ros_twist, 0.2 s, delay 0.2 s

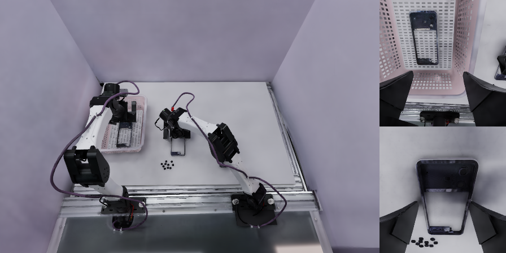R 342 56 17, 27 1 -96, 0 -100 -1, 91. L 361 307 173, 44 2 -90, 4 -100 0, 91. Camera -158 5 961, 52 -2 -85, -3 -100 1

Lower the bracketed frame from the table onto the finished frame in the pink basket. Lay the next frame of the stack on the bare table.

right_twist: {linear: {x: 0.001, y: -0.001, z: 0.062}, angular: {x: 0.00, y: 0.00, z: 0.00}}
right_gripper: {position: 0.092}
left_twist: {linear: {x: 0.000, y: 0.000, z: 0.000}, angular: {x: 0.00, y: 0.00, z: 0.00}}
left_gripper: {position: 0.091}
